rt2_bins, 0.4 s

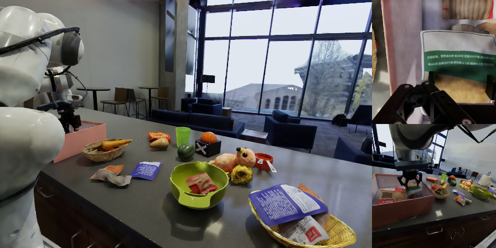R 465 468 80, 0 -24 -97, -9 97 -24, 64. Camera -127 -444 382, 89 39 -23, 41 -91 4

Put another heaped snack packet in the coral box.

0 128 128 118 128 128 128 73
